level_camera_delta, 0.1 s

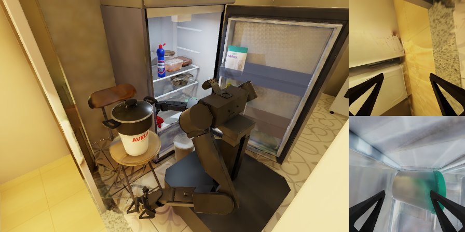R -225 792 1291, -90 28 33, -26 -96 10, 99. L -201 926 462, -82 50 -27, 48 86 16, 99. Camera 1224, 0 56 83, 100 0 0

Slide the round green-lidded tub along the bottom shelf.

R499496501501500500501 L500500500500500500501
